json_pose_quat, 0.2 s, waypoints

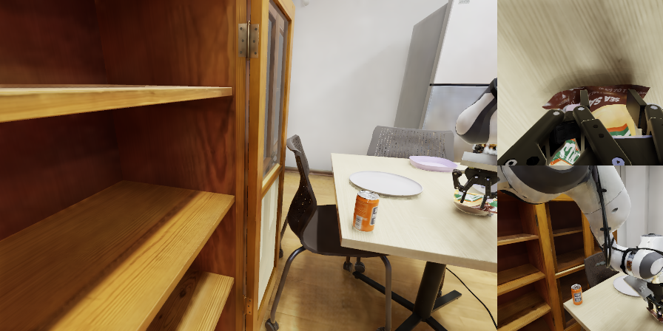R 511 -476 46, 8 -9 -99, 87 49 3, 43. Camera 94 407 385, 90 -31 -31, -32 -95 0
{"arm": {"position": [0.511, -0.476, 0.046], "rotation": [0.060, 0.507, 0.860, -0.019], "gripper": 0.043}}

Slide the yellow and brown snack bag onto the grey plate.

{"arm": {"position": [0.516, -0.485, 0.047], "rotation": [0.056, 0.381, 0.923, -0.023]}}
